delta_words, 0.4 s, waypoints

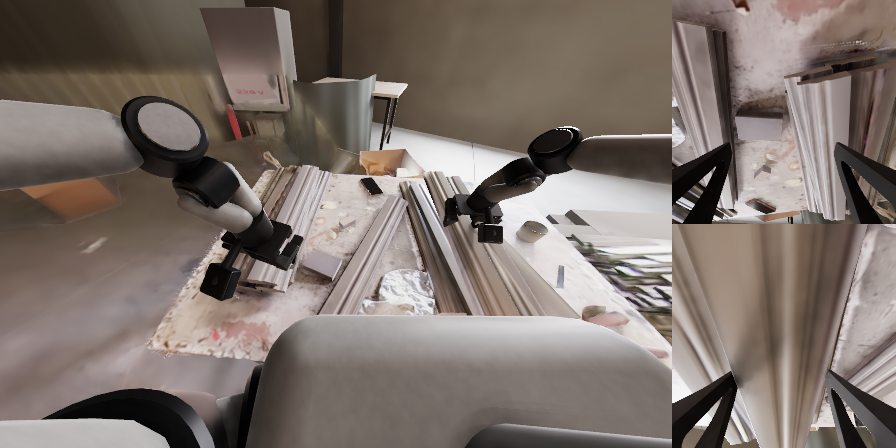R 363 393 384, 2 98 19, -99 0 11, 75. L -129 326 223, 5 99 14, -93 -1 35, 89. Base. Camera 510, 0 72 70, 100 0 0

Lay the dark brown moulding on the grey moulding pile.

R left 157 down 12 near 12 tipaway 1 cw 15 close 14 L right 0 tipaway 0 open 1 B500500500
